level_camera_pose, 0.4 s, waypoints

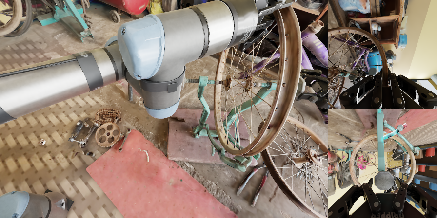R 399 345 321, -100 0 7, -7 -4 -100, 76. L 230 135 335, 87 3 49, 4 -100 0, 17. Camera 751, -1 82 57, 100 1 0
R600586330400500507493496400076 L558534334587503549504400500017

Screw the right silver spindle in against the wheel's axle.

R600586330400500507494538408036 L558534334587503549504400500000
